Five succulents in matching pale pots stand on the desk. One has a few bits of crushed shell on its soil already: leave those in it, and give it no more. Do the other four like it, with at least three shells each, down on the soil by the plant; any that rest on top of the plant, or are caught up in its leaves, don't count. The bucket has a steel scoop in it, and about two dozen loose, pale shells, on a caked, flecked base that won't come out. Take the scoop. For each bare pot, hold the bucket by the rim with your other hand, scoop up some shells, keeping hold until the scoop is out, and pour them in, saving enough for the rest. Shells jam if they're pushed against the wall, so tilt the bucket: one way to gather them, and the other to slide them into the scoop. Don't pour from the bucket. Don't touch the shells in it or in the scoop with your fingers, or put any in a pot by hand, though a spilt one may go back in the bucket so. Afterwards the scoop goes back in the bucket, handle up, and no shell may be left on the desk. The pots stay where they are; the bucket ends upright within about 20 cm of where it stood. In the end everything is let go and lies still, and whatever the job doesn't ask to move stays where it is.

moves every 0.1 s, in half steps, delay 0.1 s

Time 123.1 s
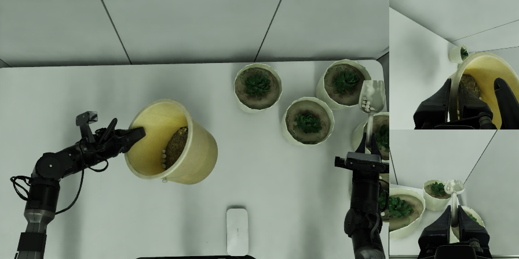C581 R609738289526532591590459488011 L469728289575551543555417502011

R525512509456492481490 L497518500473486476490
R521504513452494491490 L499516499475488477490
R520500517448494498490 L500514497478490477490
R518500519446494502490 L501512496482490479490
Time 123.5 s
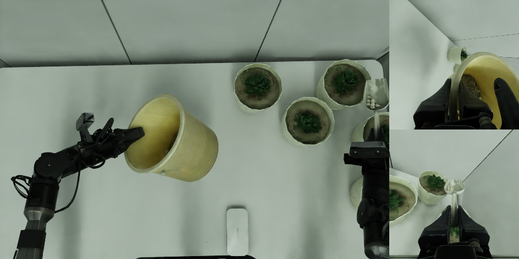C581 R613735292527546585585448502011 L468731289577547543545412517011

R513504516446492505490 L503510497483492480490
R508508511452494508490 L503510497485492479490
R508510509456496509490 L503510497486494480490
R508510509459498509490 L503510497486494480490
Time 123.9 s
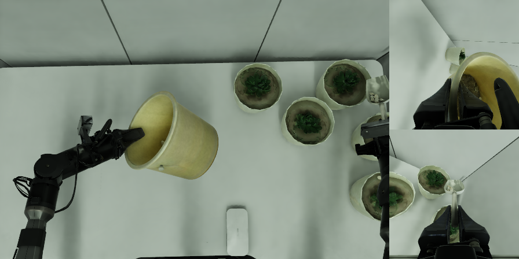C581 R615730297523564573585450517011 L468733289579543544534410527011

R508510509460498508490 L504508496489496483490
R507508507462498507490 L506506494490498484490
R507510504465498507490 L506504494492498486490
R507512504466496508490 L506504494493500487490
